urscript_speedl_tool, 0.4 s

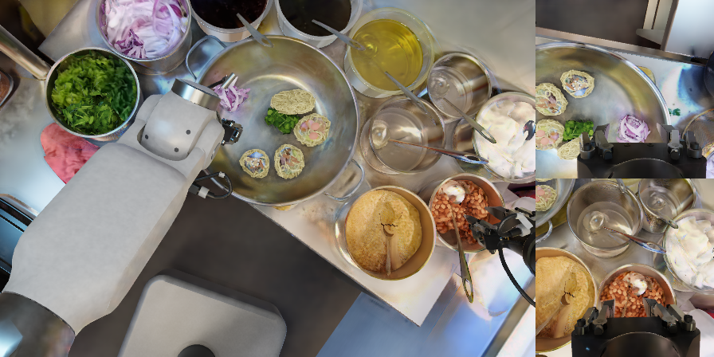R 437 766 11, 0 95 30, 93 -11 34, 38. L -30 814 183, 10 96 27, -91 -2 42, 67. Camera 949, 8 99 9, 100 -8 0

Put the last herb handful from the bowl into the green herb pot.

speedl(in_tool([0.000, 0.000, 0.000, 0.00, 0.00, 0.00]), a=5) # right
rq_move(143) # right
speedl(in_tool([-0.081, -0.207, 0.060, -0.04, -0.10, -0.13]), a=5) # left
rq_move(60) # left
